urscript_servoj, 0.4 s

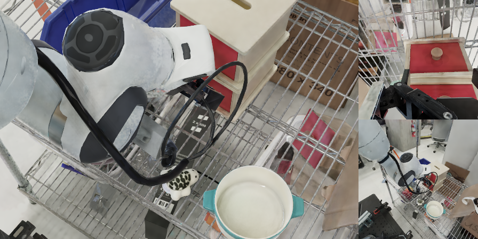R joints 19 37 -10 -121 11 187 3, 689 72 131, 51 -2 -86, 5 100 0, 89. Camera 275 -207 910, 39 28 -88, 59 -81 0
servoj([0.3260, 0.6373, -0.1750, -2.1108, 0.1944, 3.2597, 0.0523])
rq_move(0)

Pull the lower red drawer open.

servoj([0.3123, 0.6648, -0.1450, -2.1820, 0.1923, 3.4145, 0.0453])
rq_move(1)
